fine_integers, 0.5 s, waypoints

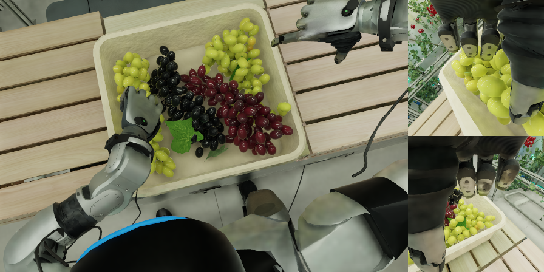R 260 -284 506, 1 -12 -99, -63 -77 9, 90, tips -18 -55 135, -19 -168 127, 3 -89 86, 15 -87 85, 32 -94 83. L 295 35 383, 25 30 -92, 73 -68 -2, 75, tips -6 60 136, -9 155 132, 9 87 86, 22 90 85, 38 96 78. Camera 89 -20 1022, 19 -8 -98, -38 -93 0
26029,-28440,50635,28594,-10049,711,8972,-1791,-5494,13532,-1925,-16835,12679,289,-8881,8618,1536,-8732,8516,3241,-9371,8297,29524,3492,38333,-26775,-11564,-5327,7483,-620,6040,13633,-898,15541,13199,863,8747,8607,2221,9036,8478,3753,9585,7808

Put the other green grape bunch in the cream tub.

26033,-28427,50637,28587,-10034,684,9299,-1770,-5551,13545,-1902,-16766,12737,289,-8881,8618,1536,-8734,8509,3241,-9371,8297,29491,3938,36733,-26714,-11664,-5343,3258,-644,5969,13631,-899,15545,13197,863,8747,8607,2221,9036,8477,3752,9586,7801
